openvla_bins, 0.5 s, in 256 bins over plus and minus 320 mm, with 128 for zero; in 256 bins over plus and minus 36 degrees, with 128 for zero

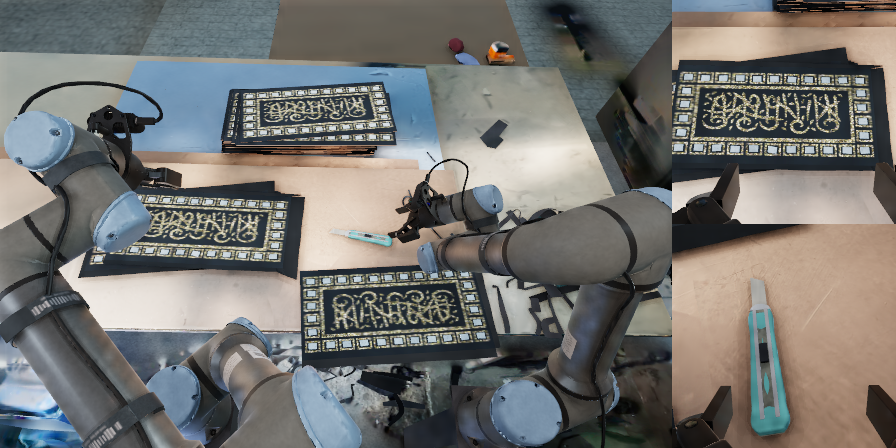R 172 -1 1162, -69 19 70, 33 -78 54, 88. L -370 -81 788, 1 7 100, 100 2 -1, 88. Camera 1055, 3 -53 -85

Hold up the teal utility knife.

123 139 133 137 111 117 255 128 128 128 128 128 128 255
